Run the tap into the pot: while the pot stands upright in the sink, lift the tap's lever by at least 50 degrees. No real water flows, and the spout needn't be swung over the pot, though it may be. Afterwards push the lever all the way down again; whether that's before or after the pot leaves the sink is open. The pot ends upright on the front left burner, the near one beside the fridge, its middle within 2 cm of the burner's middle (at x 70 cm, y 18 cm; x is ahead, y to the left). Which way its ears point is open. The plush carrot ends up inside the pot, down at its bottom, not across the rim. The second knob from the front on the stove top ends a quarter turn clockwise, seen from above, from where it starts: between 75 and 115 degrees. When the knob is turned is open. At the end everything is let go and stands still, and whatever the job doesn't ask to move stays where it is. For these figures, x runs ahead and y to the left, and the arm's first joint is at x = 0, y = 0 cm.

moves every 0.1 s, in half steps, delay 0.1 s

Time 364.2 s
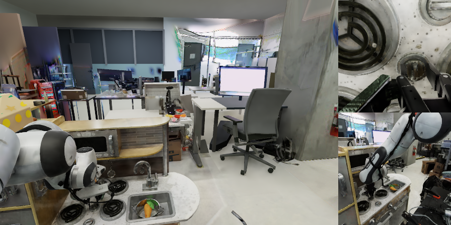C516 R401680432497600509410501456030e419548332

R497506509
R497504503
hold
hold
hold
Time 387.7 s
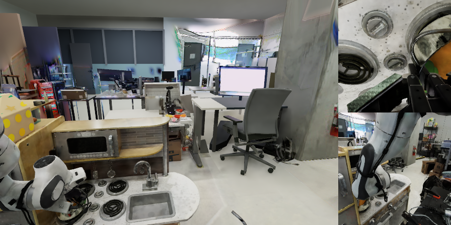C516 R391666421506593537402500517006e393531317

R517518500
R518518498
R520518497
R520518497
R520516497
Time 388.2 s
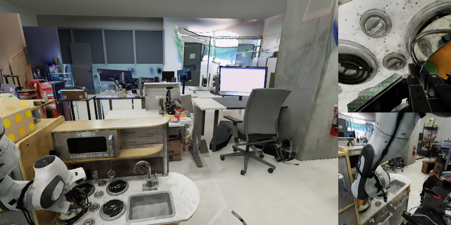C516 R391666422506593537402500518006e393531317

R517514497
R511510497
R507506499
hold
hold
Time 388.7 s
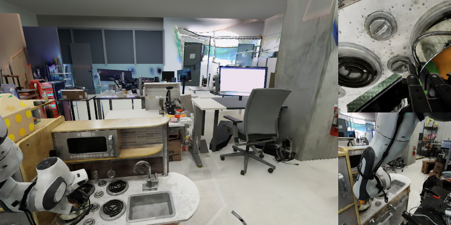C516 R393668422507593536402500519007e393533318

hold
hold
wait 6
R500498497501500499518
R500498497501500499518
R499498499501500499517
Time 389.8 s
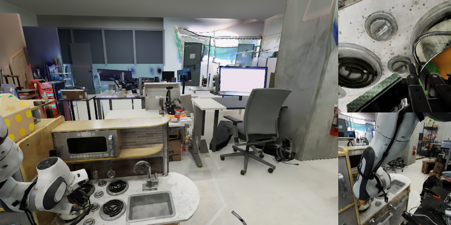C516 R394669421508593535402501520017e393533318

R496490501503500500508
R493484507
R493482507
R494484506
R496488504
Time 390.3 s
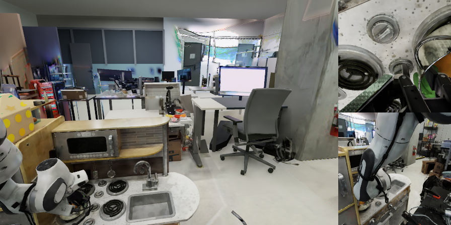C516 R393670421508593536402501519025e392533317

R499490501
R500492500
R500496497
R500478489
R498460479
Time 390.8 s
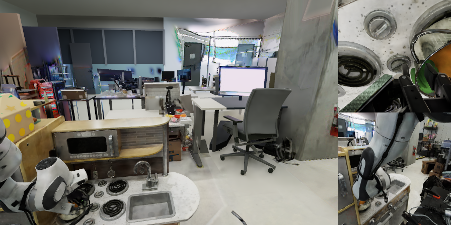C516 R393668422508593537402501519025e392532317

R498442470
R500430463
R509410456497500500536
R522394452497500500536
R533380449496500499533
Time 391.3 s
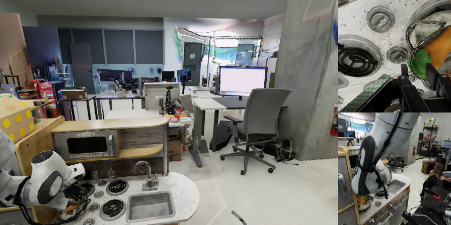C516 R392658420507592538402500520032e392524313

R539372446496498499524
R540372442493496499515
R537374436492494500506
R526412445490494499500
R514450455490494499500
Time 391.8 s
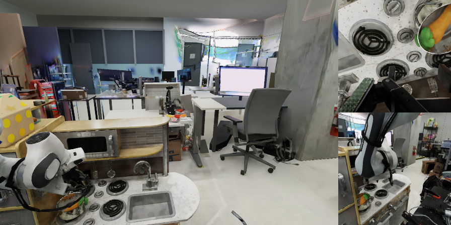C516 R399635416508591540402499522060e395507304

R505482466490494499500
R504500476491494497500
R504506484494494497500
R503504489494494497500
R501500493496494499500
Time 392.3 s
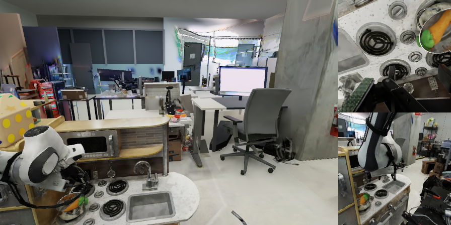C516 R400631411508592538402499522060e397501300

R500496497
R500494500
R499496501
hold
hold
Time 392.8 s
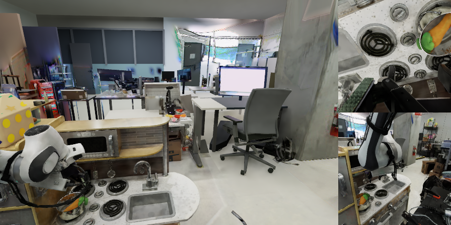C516 R400630411507593537402500519060e397500300

hold
hold
hold
hold
hold
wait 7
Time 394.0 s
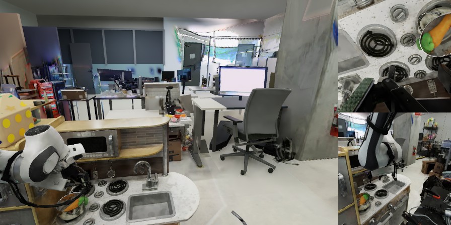C516 R400631410507593536402500519060e397500300

done
